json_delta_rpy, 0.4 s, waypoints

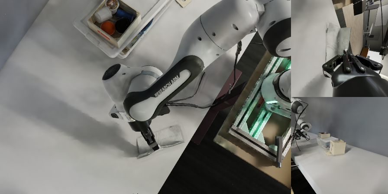R 461 -307 72, 34 68 -65, 34 56 76, 8. Camera 450 -354 1221, -10 -6 -99, -54 84 0

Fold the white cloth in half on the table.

{"arm": {"position": {"x": -13.5, "y": -44.1, "z": -15.0}, "rotation": {"roll": 2.0, "pitch": -3.5, "yaw": -0.4}, "grip": 0.00}}
